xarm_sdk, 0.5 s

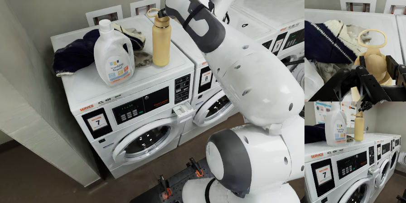R 665 -166 280, 83 11 -55, 12 -99 -2, 39. Camera 34 242 641, 53 -29 -80, -48 -87 0
arm.set_servo_cartesian([665.2, -165.8, 280.2, -178.4, -56.4, 5.4])
arm.set_gripper_position(373)

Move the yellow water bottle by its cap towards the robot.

arm.set_servo_cartesian([651.7, -161.2, 265.4, -179.3, -57.9, 5.0])
arm.set_gripper_position(0)
